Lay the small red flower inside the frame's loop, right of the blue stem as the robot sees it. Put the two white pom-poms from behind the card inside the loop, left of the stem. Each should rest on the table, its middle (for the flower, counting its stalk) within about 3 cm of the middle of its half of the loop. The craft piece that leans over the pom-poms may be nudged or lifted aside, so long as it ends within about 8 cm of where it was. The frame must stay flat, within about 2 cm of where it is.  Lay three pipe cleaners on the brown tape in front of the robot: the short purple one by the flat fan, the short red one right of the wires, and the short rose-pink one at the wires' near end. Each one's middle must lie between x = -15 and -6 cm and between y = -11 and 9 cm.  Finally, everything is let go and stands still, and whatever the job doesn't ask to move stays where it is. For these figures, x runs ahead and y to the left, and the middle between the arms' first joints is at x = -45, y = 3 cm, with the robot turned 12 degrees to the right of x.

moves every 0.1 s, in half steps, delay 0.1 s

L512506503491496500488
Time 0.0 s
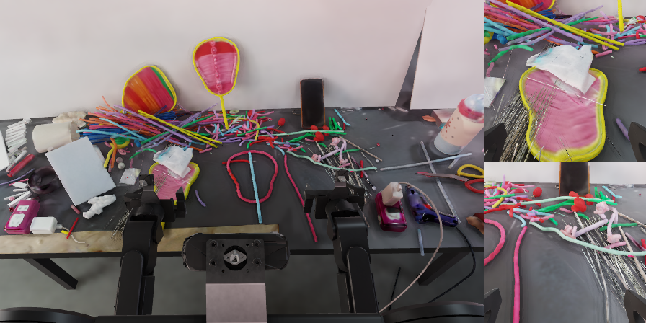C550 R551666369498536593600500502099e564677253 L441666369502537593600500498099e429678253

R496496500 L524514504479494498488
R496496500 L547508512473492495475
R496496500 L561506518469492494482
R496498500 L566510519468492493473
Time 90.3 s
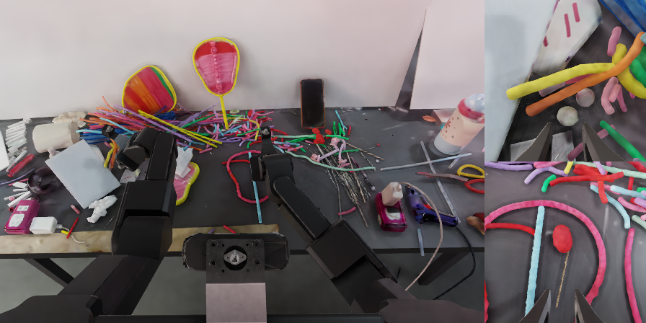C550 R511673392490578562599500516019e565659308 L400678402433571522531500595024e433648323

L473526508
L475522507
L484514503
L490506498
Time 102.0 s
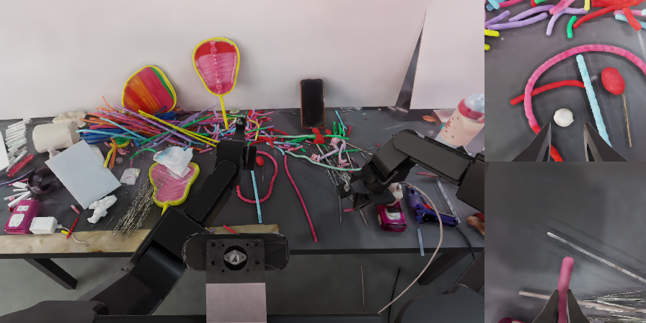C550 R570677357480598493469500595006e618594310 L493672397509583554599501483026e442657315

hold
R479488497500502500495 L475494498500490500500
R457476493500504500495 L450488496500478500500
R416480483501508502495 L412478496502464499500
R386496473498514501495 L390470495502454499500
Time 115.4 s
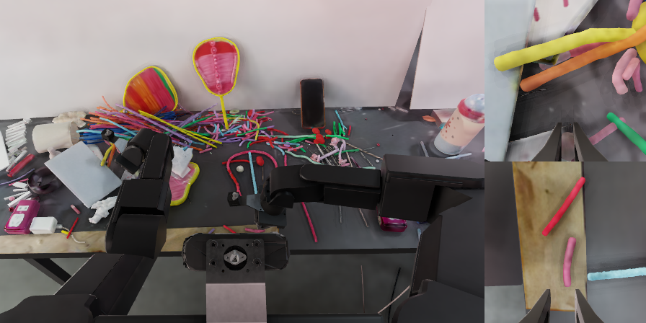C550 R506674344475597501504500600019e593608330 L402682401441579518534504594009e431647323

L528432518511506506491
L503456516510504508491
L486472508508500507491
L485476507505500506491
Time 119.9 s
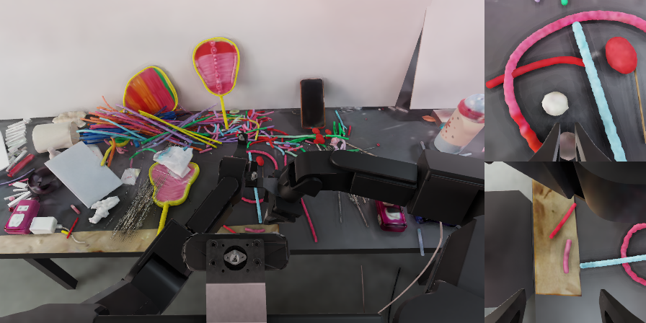C550 R509658344454589502504500600059e605603322 L494682393509583556598502482018e441661309

L504508498
L504508500
L503506501
L502504499
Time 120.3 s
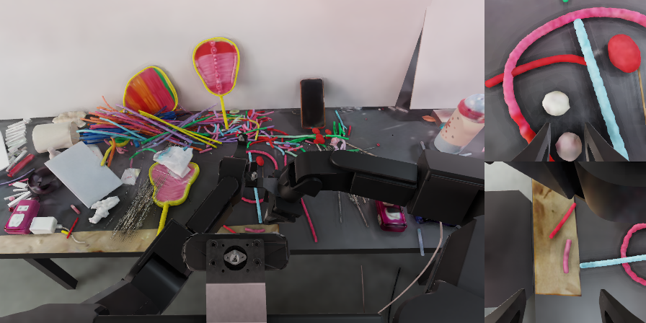C550 R509658344454589502504500600059e605603322 L494683393508583555598502483027e441661309

L504500500
L506500499
L504476494
L504452489
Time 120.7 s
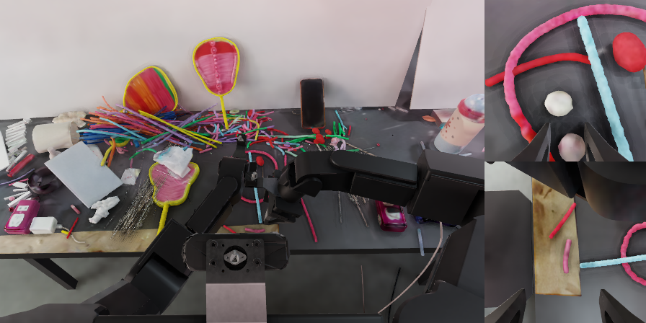C550 R509658344454589502504500600059e605603322 L493684393508584553599501483027e441661309

L488418479507506497506
L469394470513512499506
L440394459517516499514e408490496
L421408452515518500512e388486490
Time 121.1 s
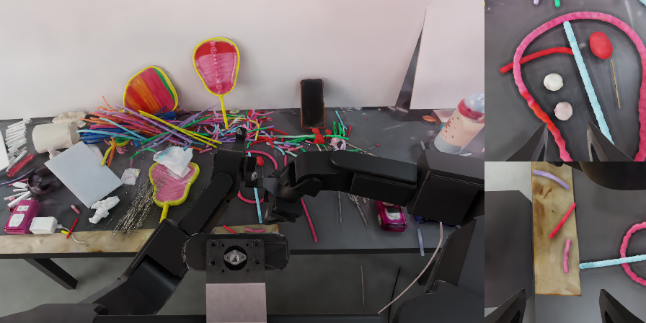C550 R509658344454589502504500600059e605603322 L492671386514584552598498478034e436660309

L419412447516520501517
L433410445515520500512
L445426451513516499512
L449444461511512499507
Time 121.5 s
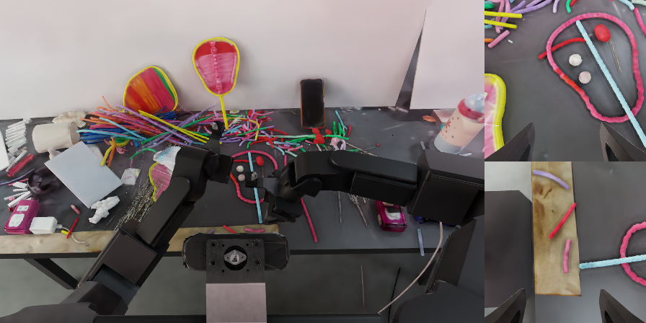C550 R509658344454589502504500600059e605603322 L479655376522581555594498465054e418657308

L469464481508506503500
L490482492506502504500e474482505
L501498493
L499502494
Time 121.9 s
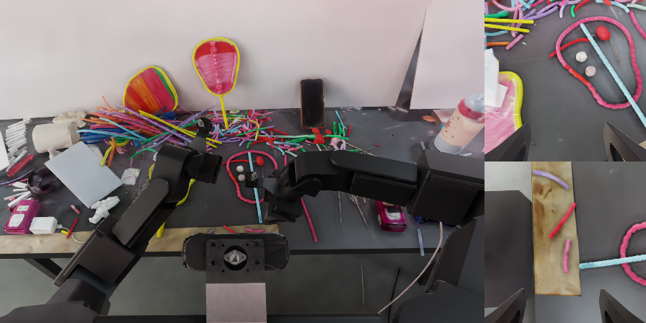C550 R509658344454589502504500600059e605603322 L474649374524579557593499462059e408652308

L498500495
L498500495
L496500495
L495500498
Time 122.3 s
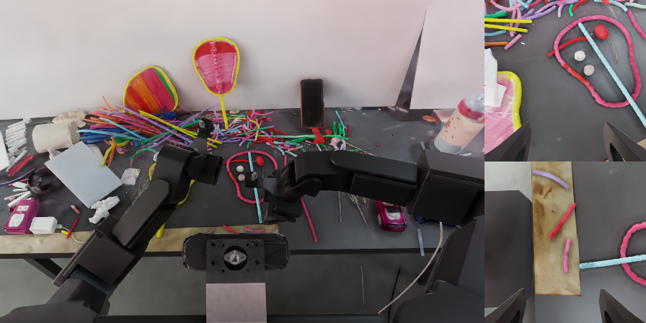C550 R509658344454589502504500600059e605603322 L474649373524579557592500461059e408652308

hold
hold
hold
hold
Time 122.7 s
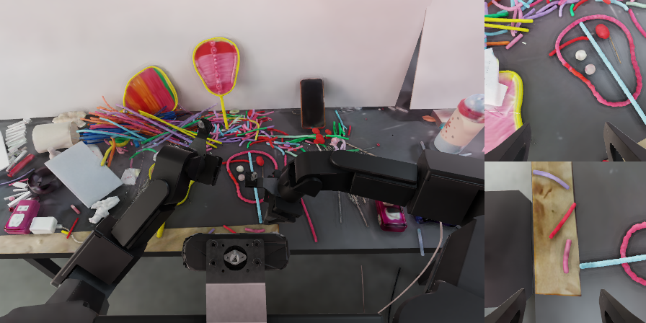C550 R509658344454589502504500600059e605603322 L474649373524579557592500461059e408652308

hold
hold
hold
hold
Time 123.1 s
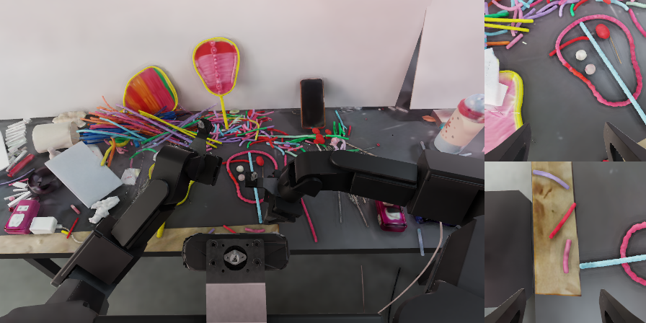C550 R509658344454589502504500600059e605603322 L474649373524579557592500461059e408652308

hold
hold
hold
hold
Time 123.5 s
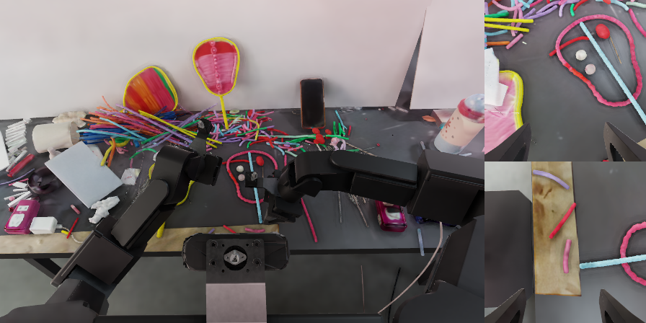C550 R509658344454589502504500600059e605603322 L474649373524579557592500461059e408652308

hold
hold
hold
hold
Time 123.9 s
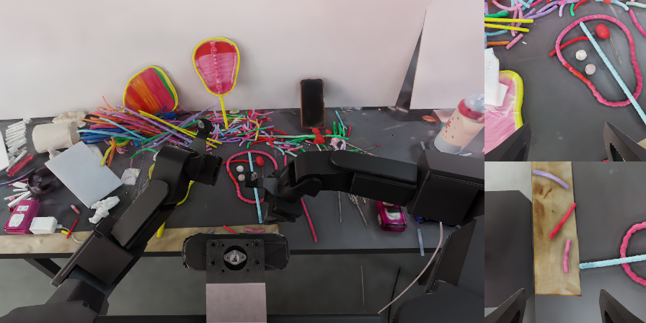C550 R509658344454589502504500600059e605603322 L474649373524579557592500461059e408652308

done
